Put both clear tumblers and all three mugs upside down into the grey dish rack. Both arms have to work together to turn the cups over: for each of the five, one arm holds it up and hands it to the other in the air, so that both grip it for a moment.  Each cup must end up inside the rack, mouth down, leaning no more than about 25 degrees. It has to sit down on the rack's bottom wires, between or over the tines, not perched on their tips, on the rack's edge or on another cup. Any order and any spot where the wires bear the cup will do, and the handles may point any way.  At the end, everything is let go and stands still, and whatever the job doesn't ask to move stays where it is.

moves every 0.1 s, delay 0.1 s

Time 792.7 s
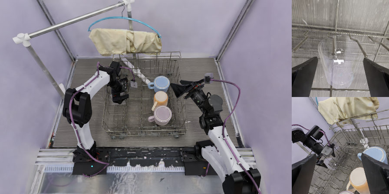C560 R533664360445482582567549555088 L457719375537593498510494401087

R483497500522516482500 L505509498499499499475
R483494499523516483500 L504508497499499499475
R485496500521515484500 L504508497500499499482
R486499502519515484500 L504509498500499499486
R490499503517514486500 L504509498500499499486
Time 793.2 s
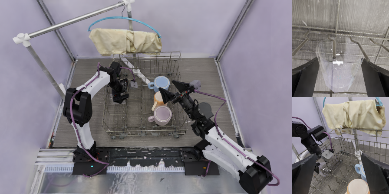C560 R521661356446471579577520560088 L457720375537593498511493401078

R492498502516513488500 L504508498499499500486
R498499502511511492500 L504505498499501501490
R503500503507509495500 L504502497499502503490
R506502504503507497500 L504498497499504506490
R506504504502505498500 L504493496499506508490
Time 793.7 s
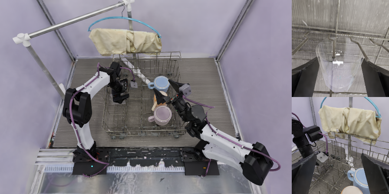C560 R517661357449466579583503555088 L457720375537593498511494401078

R504505503501503498500 L504482496499508509490
R503506502500503498500 L503470496499508509490
R502507502499502498500 L502456497500507507490
R501505502 L501447498500505505490
R500503501 L500456496500504503490
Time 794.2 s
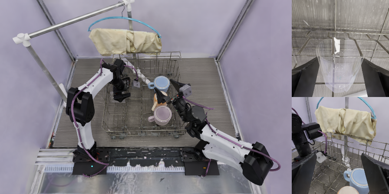C560 R519661357451465580585501553088 L459713375530595496506494400079

R499502501 L501458493498500502490
R499502500 L503459489497497502490
R499502501 L504463490497497502490
R499502500 L509468490496489499490
R499502500 L514475488495483497490
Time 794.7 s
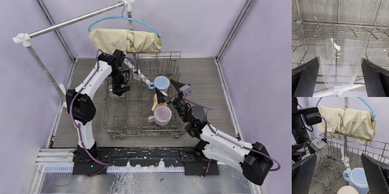C560 R519661358451465580585501552088 L460698376529596497508495400079

L519478488494477495490
L521478489494473494490
L522476491495471493490
L522475492495470492490
L523474493496469492490
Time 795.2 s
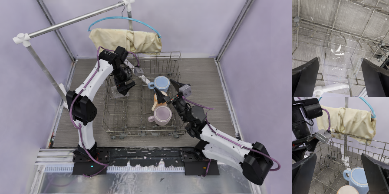C560 R519661358451466580585501552088 L466692373534594500533488406078

L524472495498469491490
L525470497499469491490
L525467498500469490490
L524464499501469490490
L523463500502468489490
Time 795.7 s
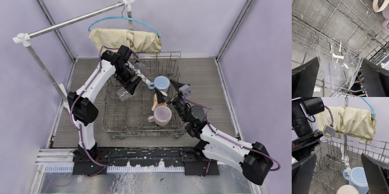C560 R519662358451466580585500552088 L474689370539592505562478425078

L522463501501468489490
L521461502502468489490
L519460504502469488490
L519460505502469487490
L518461506501470486490
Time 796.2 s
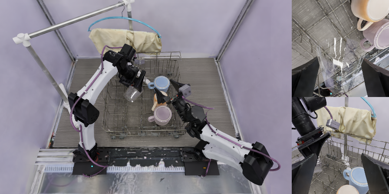C560 R518662358451466580585500552088 L482685369544589512581467453078

L519461507500470486490
L519462508499471485490
L520463508499472484490
L520464509499472482490
L521464509499473482490
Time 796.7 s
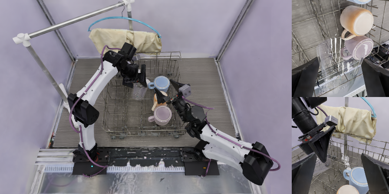C560 R518662358451466580585500552088 L489682371548586519588454486078

L521465506498473481490
L522466505497474481490
L522468505496474481490
L522467506496474480490
L522466507497474480490
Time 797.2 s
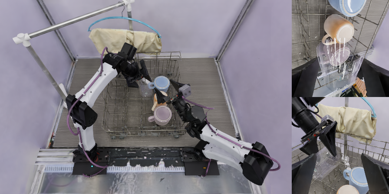C560 R518662358451466580585500552088 L495679374553580527579442518078

L521466506497475481490
L516465505500480484490
L514466506502482486490
L510468507503483487490
L509469507503483488490
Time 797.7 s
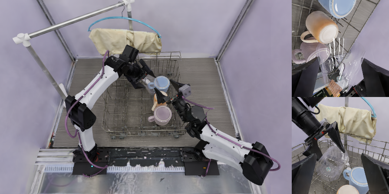C560 R518662358451466580585500552088 L502676374557576532563435543078

L507470506504486490490
L507469507504486490490
L507469507505486490490
L507469506504486490490
L505470505506489492490
